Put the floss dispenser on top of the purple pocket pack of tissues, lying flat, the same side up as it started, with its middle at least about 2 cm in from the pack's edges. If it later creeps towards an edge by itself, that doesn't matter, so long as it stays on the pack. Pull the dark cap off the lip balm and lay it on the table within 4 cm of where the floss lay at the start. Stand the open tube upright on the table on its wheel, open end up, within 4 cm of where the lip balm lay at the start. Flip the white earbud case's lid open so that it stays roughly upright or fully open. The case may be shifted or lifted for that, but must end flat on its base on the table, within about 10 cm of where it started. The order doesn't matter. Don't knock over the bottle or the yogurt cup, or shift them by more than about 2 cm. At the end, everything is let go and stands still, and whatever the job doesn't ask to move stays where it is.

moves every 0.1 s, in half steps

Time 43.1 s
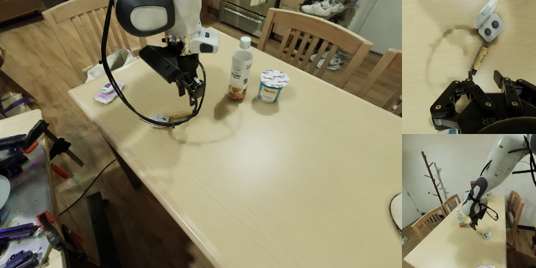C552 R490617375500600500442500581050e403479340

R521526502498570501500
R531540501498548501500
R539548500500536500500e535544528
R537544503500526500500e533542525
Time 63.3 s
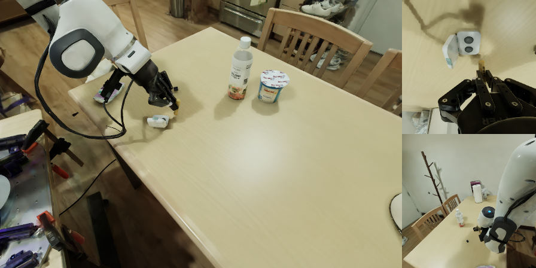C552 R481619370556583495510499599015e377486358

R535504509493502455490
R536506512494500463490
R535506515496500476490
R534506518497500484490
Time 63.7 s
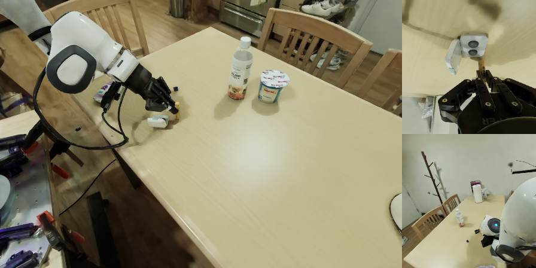C552 R481621368568573492511501599015e369498367

R532502523500500489490
R530496528501498493490
R526494530502498495490
R524494529
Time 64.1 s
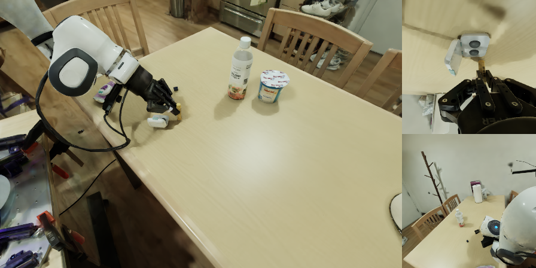C552 R482622368569572491511502599015e368501368

R523494527
R523494527
R521496521
R516500512
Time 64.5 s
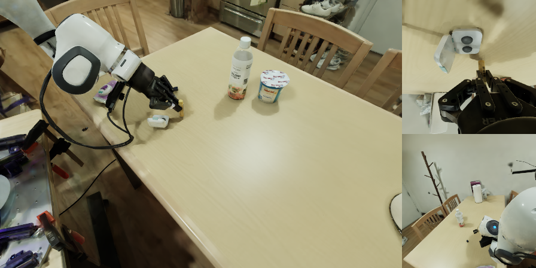C552 R484621371570571493510500600015e368501369

R511502504
R504504498
R501504497
R497504497
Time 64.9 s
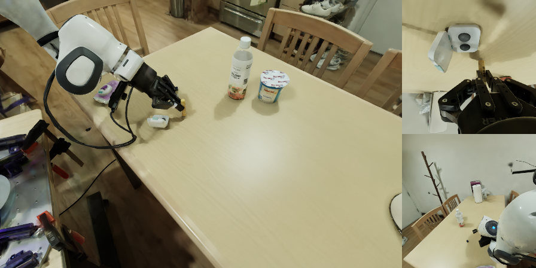C552 R486621372571570493510500600015e368503370

R497502497
R495502498
R496500500
hold
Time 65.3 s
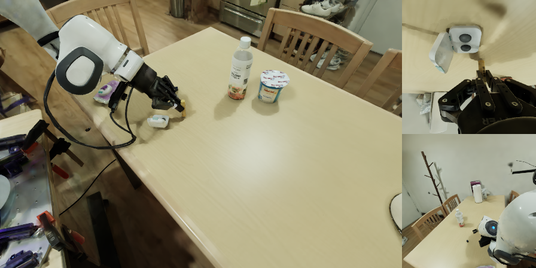C552 R486621371571570492510501599015e368503370

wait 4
R496500502
R496502502
R496502502503500501525
R498502501503500501525
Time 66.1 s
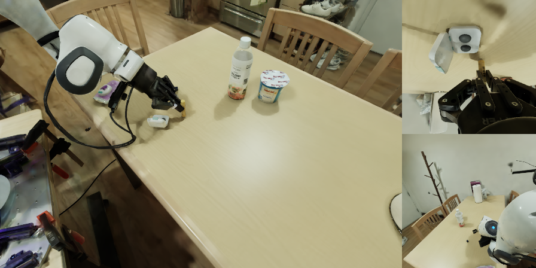C552 R486622371571570492510501599019e368503370

R498502501501500502525
R497502499501500502516
R497502499500500500507
hold
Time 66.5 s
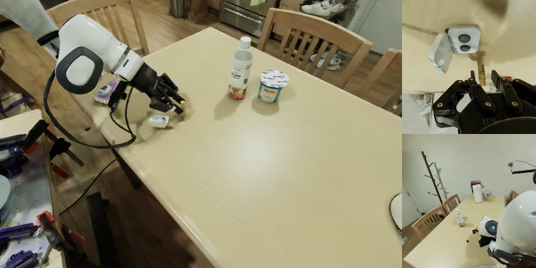C552 R485622372570571492511500599040e368502369

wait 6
R499492498
R499484498
R500466500
R500450500
R500434500501498506500
R496424500499498512500
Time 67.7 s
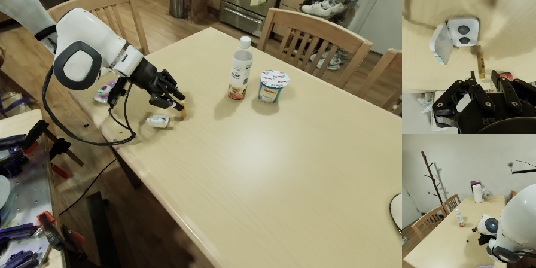C552 R486617371570571492512499599040e367499367

R491418500500498524514
R487414501502496534514
R484414503504496542522
R482416504505494546513
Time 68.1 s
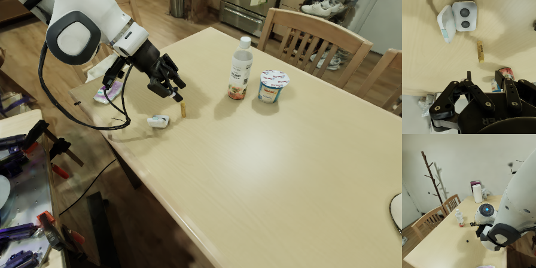C552 R487606371560580491513501599058e366487359

R483428506507494541516
R484440509507494534509
R490460511505494522506
R495474513500494511500
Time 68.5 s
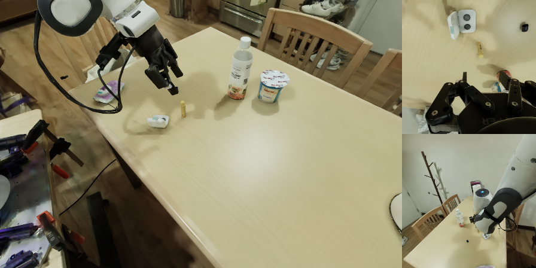C552 R485599370545589495513499599070e368476348

R499482512499494503500
R502486510497494499500
R506484508497494497500
R508484507497494497500
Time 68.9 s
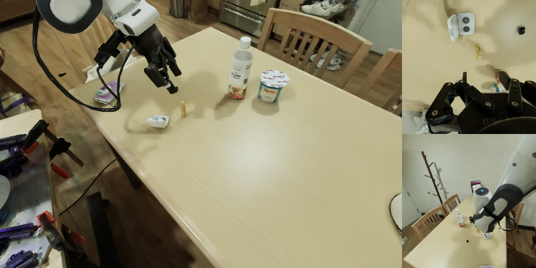C552 R484599371544590496512499599071e368475346

R507486506
R506490504
R505494502
R505496502
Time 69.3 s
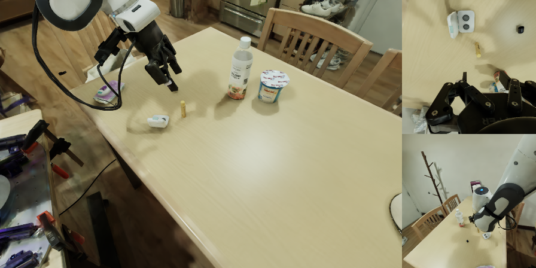C552 R484597371545589496510500599071e368474346

hold
hold
hold
hold
